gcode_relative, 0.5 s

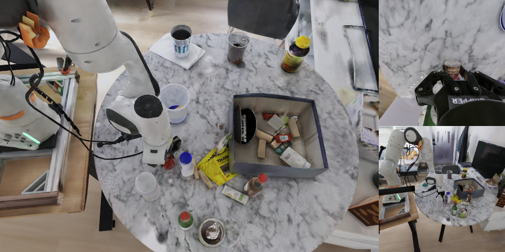R 429 -134 26, 4 -7 -100, 83 56 0, 46. Camera 489 -434 880, 4 45 -89, 100 -7 0

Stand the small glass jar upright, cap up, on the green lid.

G91 G1 X-1.6 Y2.0 Z39.0 A0.0 B0.0 C0.0 S5.5
